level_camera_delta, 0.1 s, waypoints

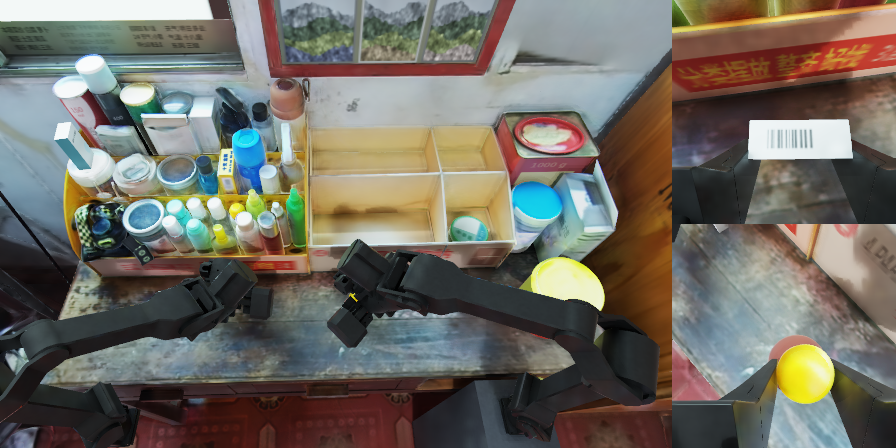R 50 726 287, -32 91 26, 64 1 76, 30. L -208 805 340, 7 81 58, 99 0 -12, 43. Camera 860, 1 84 54, 100 -1 0

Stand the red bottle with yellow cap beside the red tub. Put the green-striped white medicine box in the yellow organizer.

R500500499500499500493 L500490500499500500495
